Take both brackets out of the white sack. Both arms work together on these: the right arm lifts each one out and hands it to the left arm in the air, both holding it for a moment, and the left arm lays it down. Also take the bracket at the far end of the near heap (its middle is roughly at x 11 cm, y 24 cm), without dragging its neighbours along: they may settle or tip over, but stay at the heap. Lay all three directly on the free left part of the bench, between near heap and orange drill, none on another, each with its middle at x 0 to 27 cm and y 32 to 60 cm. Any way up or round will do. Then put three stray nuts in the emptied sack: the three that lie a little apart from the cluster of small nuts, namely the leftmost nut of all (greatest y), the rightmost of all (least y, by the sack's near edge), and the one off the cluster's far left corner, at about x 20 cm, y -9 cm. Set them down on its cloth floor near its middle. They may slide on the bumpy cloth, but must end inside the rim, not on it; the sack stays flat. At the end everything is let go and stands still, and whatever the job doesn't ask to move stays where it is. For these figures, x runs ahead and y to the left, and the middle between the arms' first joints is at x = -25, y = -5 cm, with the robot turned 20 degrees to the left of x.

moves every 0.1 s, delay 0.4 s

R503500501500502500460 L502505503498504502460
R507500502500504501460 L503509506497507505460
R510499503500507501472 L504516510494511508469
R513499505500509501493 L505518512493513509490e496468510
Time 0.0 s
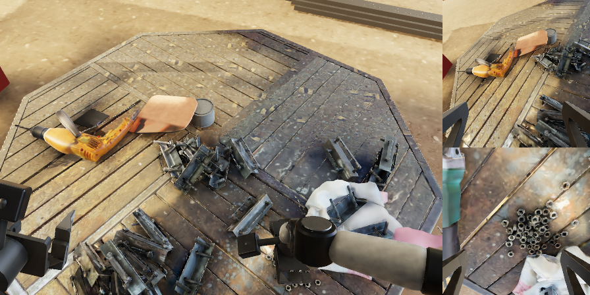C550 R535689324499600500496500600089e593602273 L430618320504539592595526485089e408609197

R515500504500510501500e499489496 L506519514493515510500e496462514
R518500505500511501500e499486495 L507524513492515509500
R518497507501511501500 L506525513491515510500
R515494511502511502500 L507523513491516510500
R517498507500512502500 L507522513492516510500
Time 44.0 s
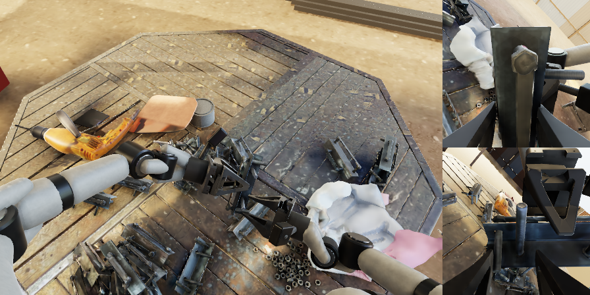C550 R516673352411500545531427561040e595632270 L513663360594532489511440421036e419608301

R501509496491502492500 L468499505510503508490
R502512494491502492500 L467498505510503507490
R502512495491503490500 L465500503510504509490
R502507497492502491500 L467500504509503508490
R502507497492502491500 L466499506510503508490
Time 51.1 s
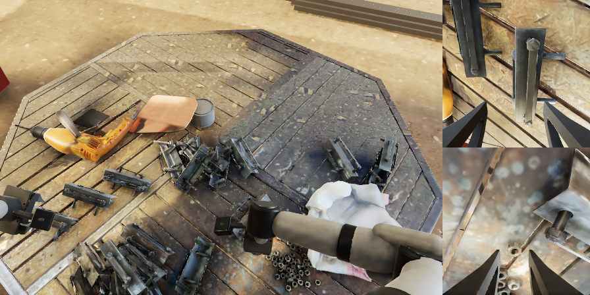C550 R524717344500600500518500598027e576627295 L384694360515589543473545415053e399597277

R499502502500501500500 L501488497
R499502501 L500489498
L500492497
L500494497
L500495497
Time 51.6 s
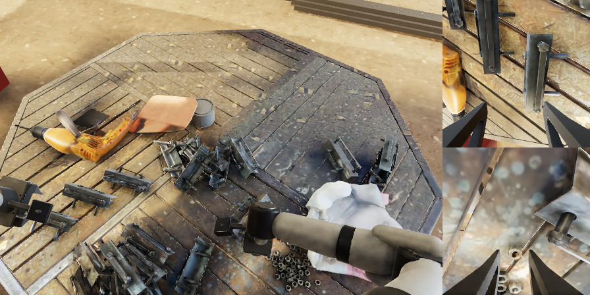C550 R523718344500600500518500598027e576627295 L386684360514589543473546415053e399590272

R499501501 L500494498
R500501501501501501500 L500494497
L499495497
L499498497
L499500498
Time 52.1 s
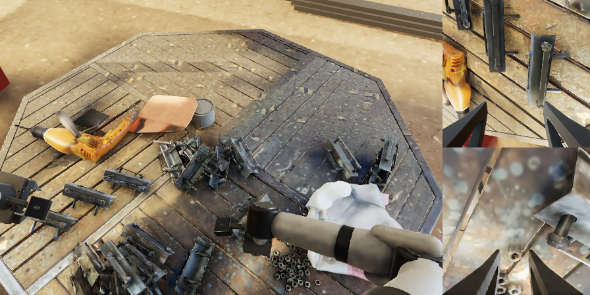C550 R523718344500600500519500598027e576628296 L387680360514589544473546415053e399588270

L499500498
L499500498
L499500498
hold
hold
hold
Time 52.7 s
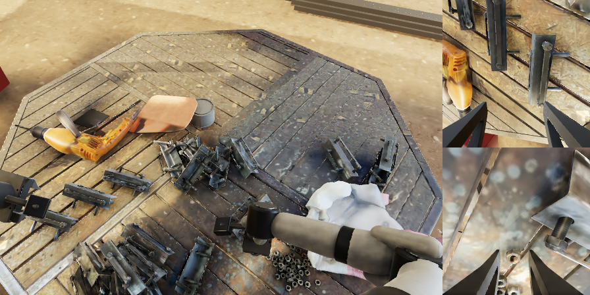C550 R523718345500600500519500598027e576629295 L387679359514589543473546415053e399587269

hold
R499500501500500500473
R500500501500500500473
R499500500500500500486
R500500500500500500490
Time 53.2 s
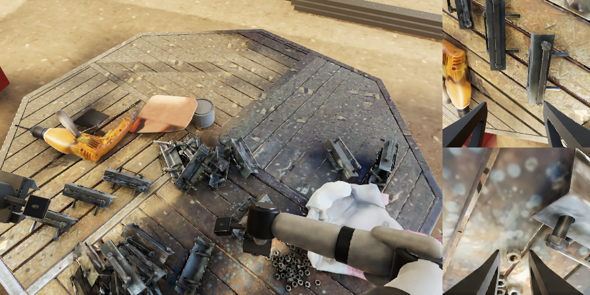C550 R523718344500600500520500598027e576629295 L387679359514589543474545415053e398587268

R500500500500500500490
R500500501500500500490
R502486501500503500490
R505472500500506500490
R513457501500510499490
R520448504501513499490
R535454505501516499490
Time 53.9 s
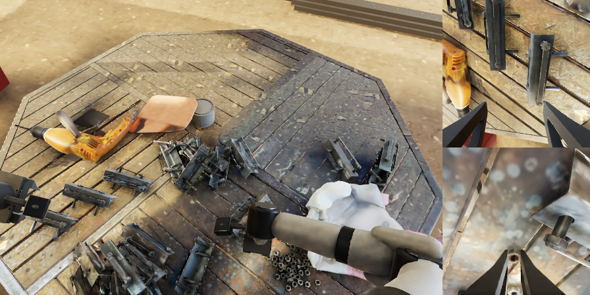C550 R523718344499600500521500598011e577627295 L387679359514589543474545415053e398587268

R547464503500517499490
R552483501499515498490
R547495499499512498490
R539503497498510499490e511487486
R525503498499506500490e506488492
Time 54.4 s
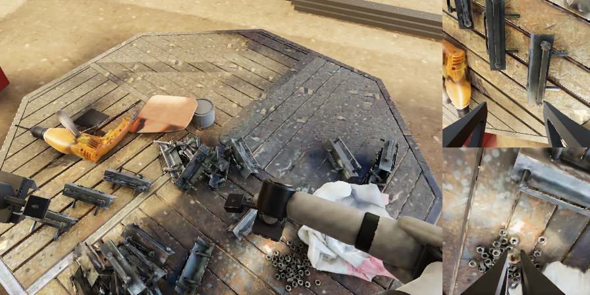C550 R534696346498600501542500591011e583619291 L387679359514589543474545415053e398587268

R529499503501507499490
R533497504501508500490
R540499504500509500490
R530503499499507499490
R526502498499507500490
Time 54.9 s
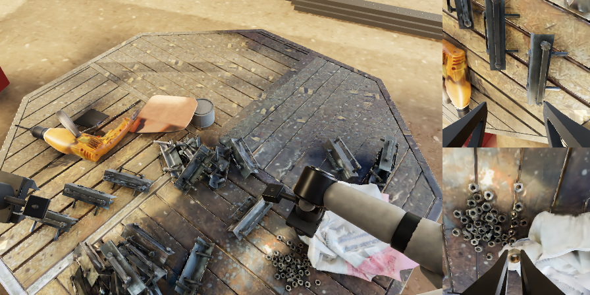C550 R550695346500600499556501583011e589614285 L387679359514589543474545415053e398587268

R530500501500508501490
R540501503500509500490
R531502500499507499490
R526502499499506500490
R530501501500507501490e501492496
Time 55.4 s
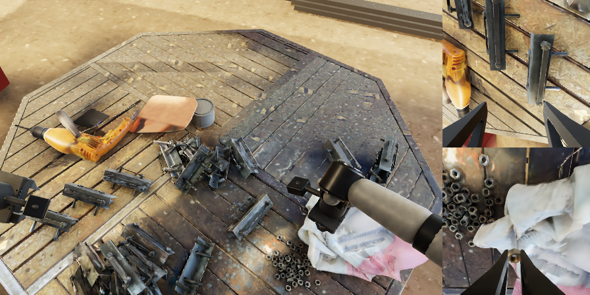C550 R564694348499600501566500575011e592611281 L387679359514589543474545415053e398587268

R539500501500510500490e502491496
R530498500500507499490
R524500504501506500490
R529505505501508501490
R537509503500510500490
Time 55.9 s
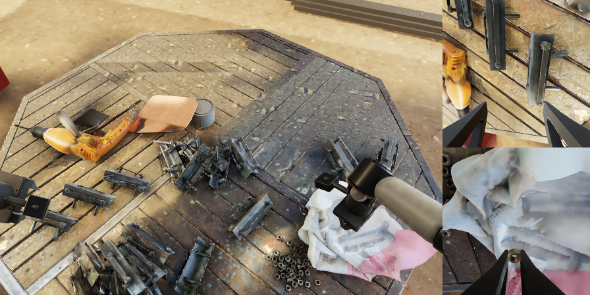C550 R582696348500600499577501563011e594609278 L387679359514589543474545415053e398587268

R522509499499506501490
R515518499499505501490
R513524503500505501490
R516529500499506500490
R512524499499504500490
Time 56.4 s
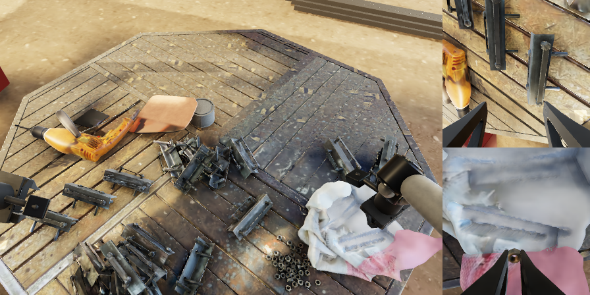C550 R598697350501600500585499552011e594610278 L387679359514589543474545415053e398587268

R506518502
R503515503501501500490
R502514502
R501513501500501500490
R501510501
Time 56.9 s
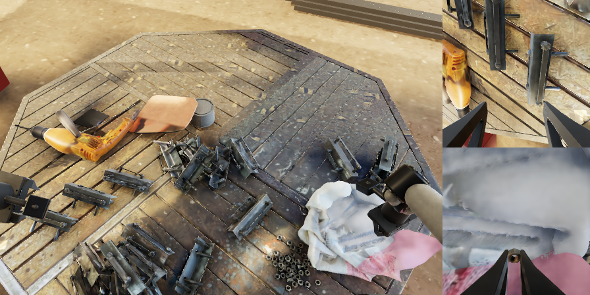C550 R603707350499600499589501545011e593615280 L387679359514589543474545415053e398587268

R502507502
R501507501501500499490
R502507501
R501507501
R500507502500501501490
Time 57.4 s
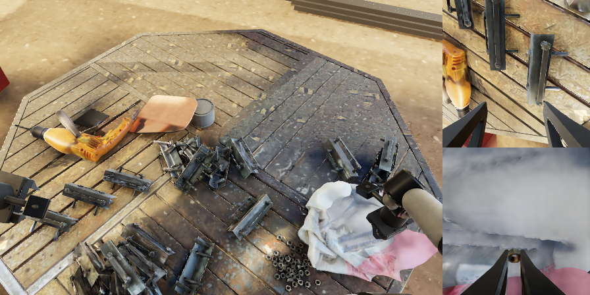C550 R604712351499600500590501543011e592619281 L387679359514589543474545415053e398587268

R500504501
R500502501
hold
hold
hold
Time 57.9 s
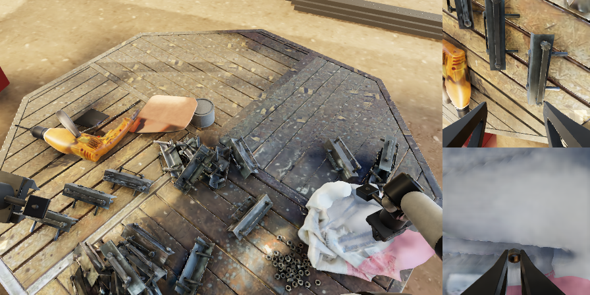C550 R605715351500600500591500542011e592621281 L387679359514589543474545415053e398587268

hold
R499501501500499500514
R499501501500499500513
R499500500500500500511
hold
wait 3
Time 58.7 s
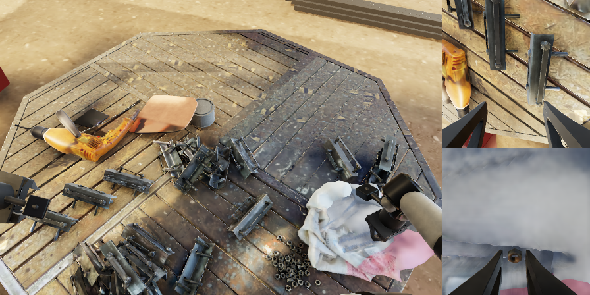C550 R605715351500600500591500542022e592621281 L387679359514589543474545415053e398587268

R498488499500499500500
R496476500500498500500
R490463500500496499500
R486453502500495499500
R471457503500491500500
R462465502500489500500
R459481501500490500500
R462491501500491500500
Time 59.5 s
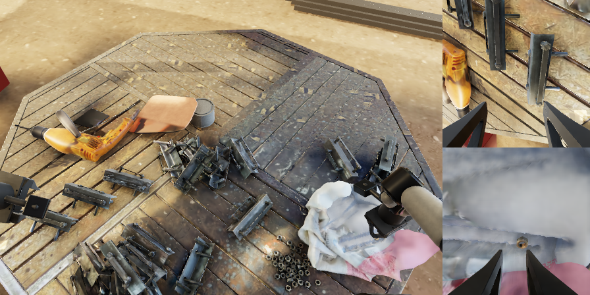C550 R600704351500600500588500548022e593616280 L387679359514589543474545415053e398587268

R467497501500492500500
R464498501500491500500
R462497503501491500500
R464497503501491499500
R464498503501491499500
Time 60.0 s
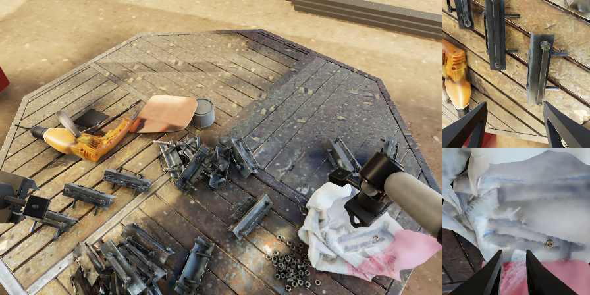C550 R582695351499600499579501562022e593610280 L387679359514589543474545415053e398587268

R463498503500490499500
R464498504500491499500
R463501504501491500500
R463505503501490500500e488502514
R465507501500490500500e487501515
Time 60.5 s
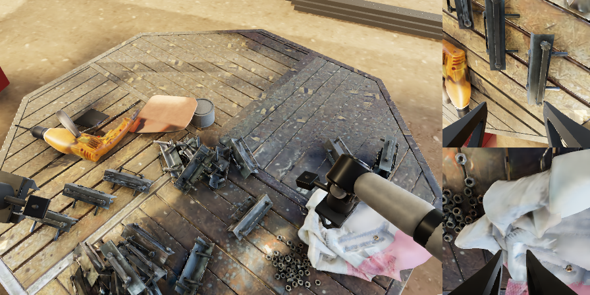C550 R566695351499600499569501572022e590611283 L387679359514589543474545415053e398587268

R469513505501491500500
R476517507502492500500
R481521503501493500500
R486517500500495500500
R491514501500496500500
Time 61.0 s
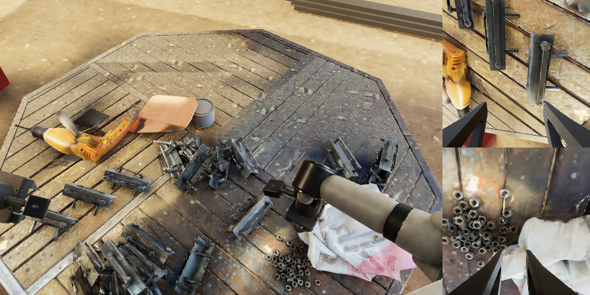C550 R547699352500600499556501583022e584614290 L387679359514589543474545415053e398587268

R495513502501497500500
R496513501
R496511500500498500500
R496509501e496500503
R497506501
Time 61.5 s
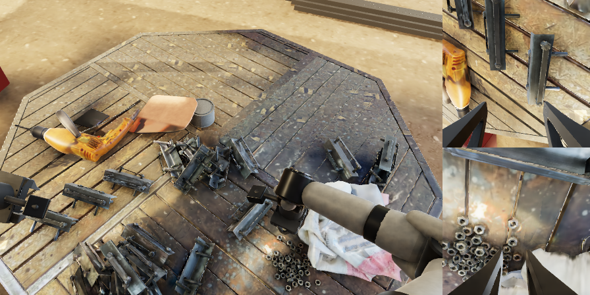C550 R542706353500600500549500587022e581618293 L387679359514589543474545415053e398587268

R498504501501498500500
R497502504
R497504504
R498504503
R498502502
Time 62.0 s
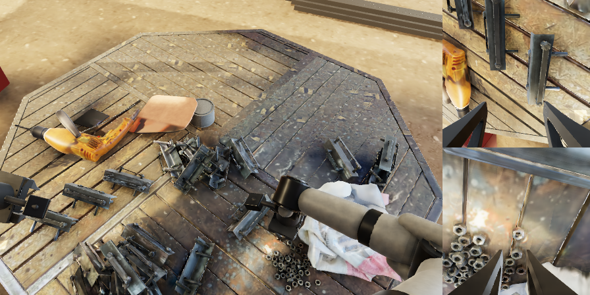C550 R540711351500600499547501588022e580620294 L387679359514589543474545415053e398587268

hold
hold
hold
hold
hold
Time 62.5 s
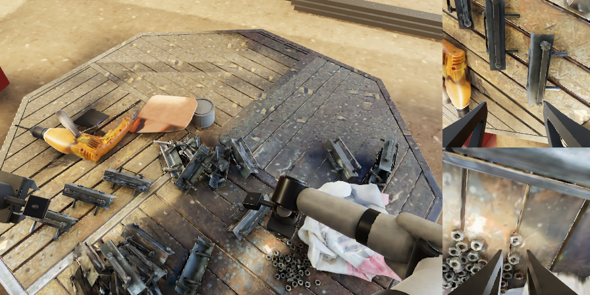C550 R540712353500600500546500589022e579621294 L387679359514589543474545415053e398587268

hold
R500505500500500500506
R500509500500501500506
R500508499
R499506500499502500500
R500504502
R500505502
R501505501500502500500
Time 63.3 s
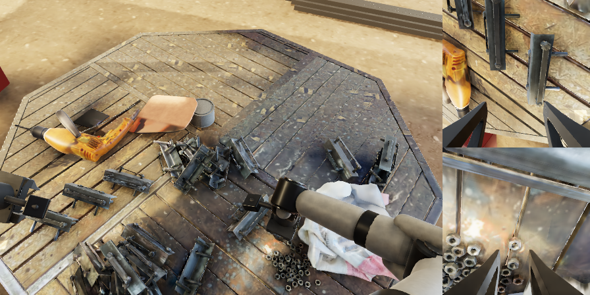C550 R540715352500600500547500588028e579622295 L387679359514589543474545415053e398587268

R500504501
R499504501
R500504500
hold
R500499502
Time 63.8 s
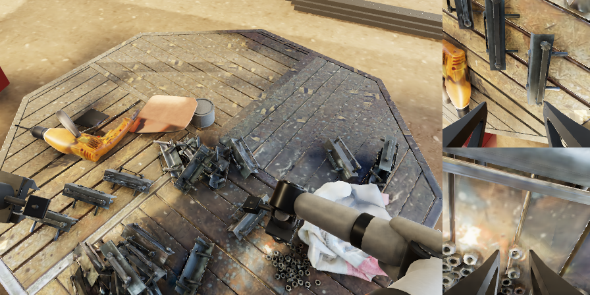C550 R540717353501600500548500588028e578625295 L387679359514589543474545415053e398587268

R500498503
R500498503
R499498502
R500499501
hold
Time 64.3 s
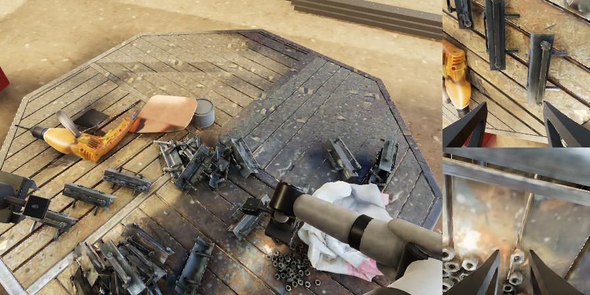C550 R540719352500600499549500587028e577626295 L387679359514589543474545415053e398587268

hold
R500499500500501500472
R500500500500501500473
R500500499500501500486
R500501498500500500490
R500501498500500500490
R500501499500500500490
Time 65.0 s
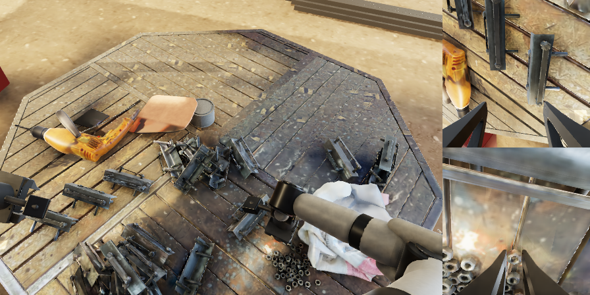C550 R540718353500600500549500587013e577626295 L387679359514589543474545415053e398587268

R502486499500502500490
R505472499500504500490
R514456500500508500490
R523446504501510499490
R539452501501513498490
R549462498501514499490
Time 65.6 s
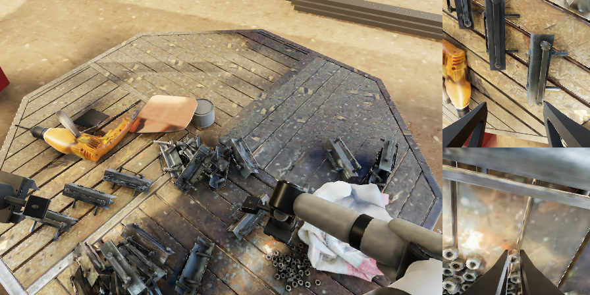C550 R539715351499600499551502586011e579623294 L387679359514589543474545415053e398587268

R553480496500514498490
R548493495499512498490
R540499495499510499490e508485488
R526501495500506500490e504487492
R530498498501507499490
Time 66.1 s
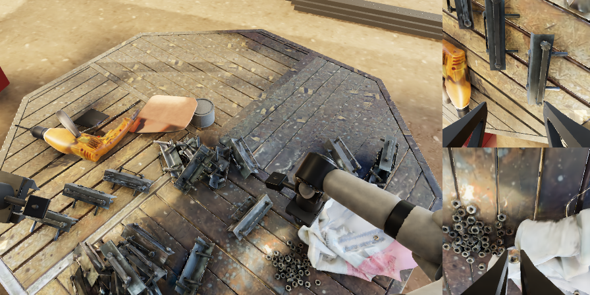C550 R556694352500600501567500574011e586613288 L387679359514589543474545415053e398587268

R533495502502508500490
R540497501501509500490
R531499498500507500490
R527503497500506501490
R530506498500507501490
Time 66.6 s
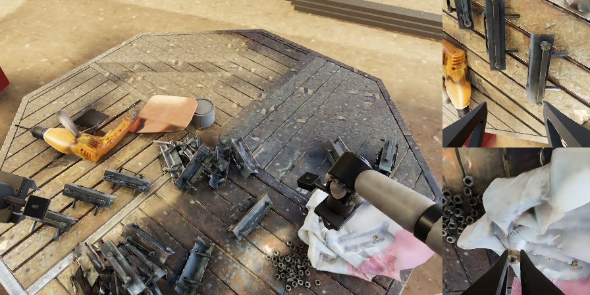C550 R569695350500600500576500566011e590608283 L387679359514589543474545415053e398587268

R538508497500510500490
R528506496500507500490
R520515498500505500490
R516523499500505501490
R518528498499506501490
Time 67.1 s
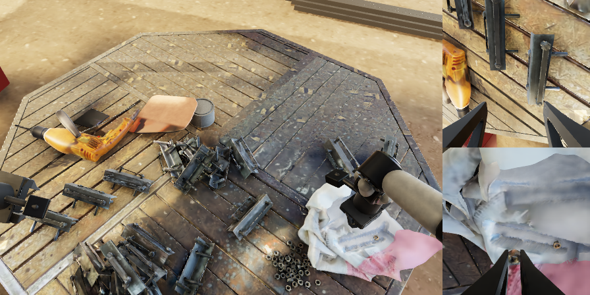C550 R585696350500600500584500555011e592607280 L387679359514589543474545415053e398587268

R512523498500504500490
R506517502
R503515502501501500490
R502514501
R503512501
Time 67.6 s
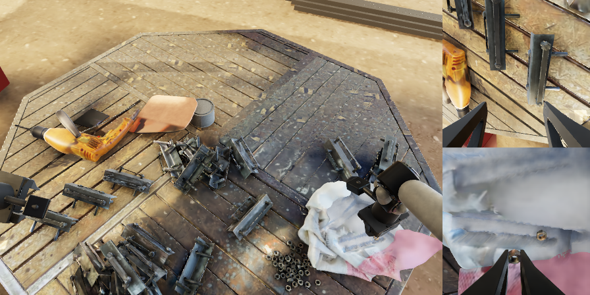C550 R596704349500600499589500545011e592611280 L387679359514589543474545415053e398587268

R502508502
R502506503501501500490
R501506503
R501506502
R501506502
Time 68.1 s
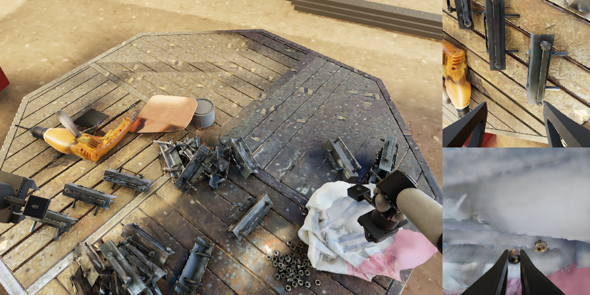C550 R598711348500600499590500544011e592615281 L387679359514589543474545415053e398587268

R502505502
R501503502
R500502502
R500501503
R500500503
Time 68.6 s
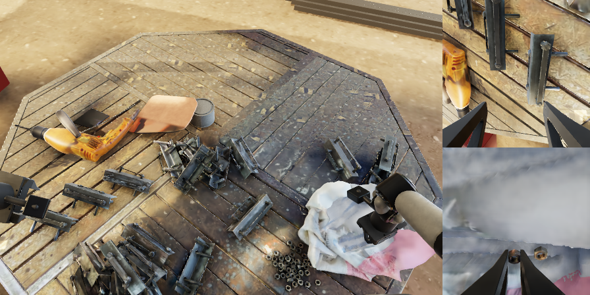C550 R599714349500600500591500542011e591617282 L387679359514589543474545415053e398587268

hold
hold
hold
hold
hold
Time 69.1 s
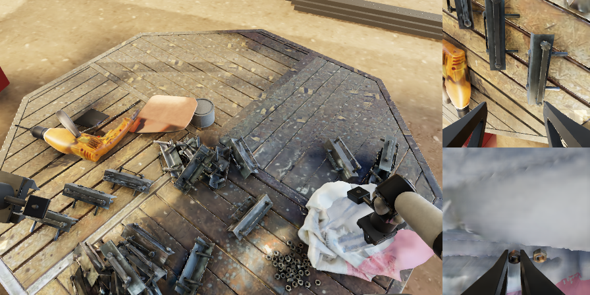C550 R599715349500600500590500543011e591617282 L387679359514589543474545415053e398587268

hold
R500500500500500500514
R500500500500500500513
R500500500500500500511
hold
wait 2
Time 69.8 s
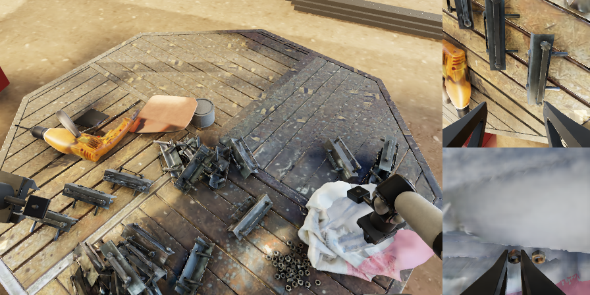C550 R599715349500600500590500543017e591617282 L387679359514589543474545415053e398587268

R496488497500498500500
R493476495500495500500
R486467489499489500500
R486462486500486499500
R481472482500484499500
R480484482500483499500
R477493481500482500500
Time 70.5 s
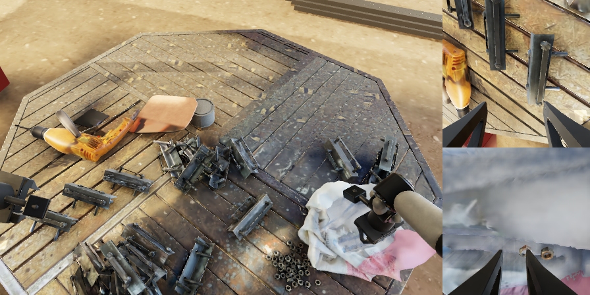C550 R595710348499600500587500549022e592614280 L387679359514589543474545415053e398587268

R475497480499482500500
R476497481500482500500
R476496482500482500500
R476497481500482500500
R476497482500483500500
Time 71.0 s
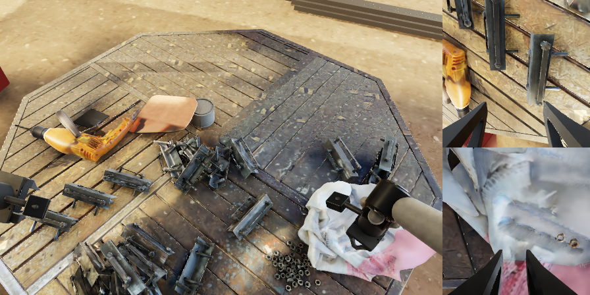C550 R584702340500600500569500572022e595603273 L387679359514589543474545415053e398587268

R476499482500483500500
R476500483500482500500
R480507485500483500500
R485512488500487500500
R489513490499490500500
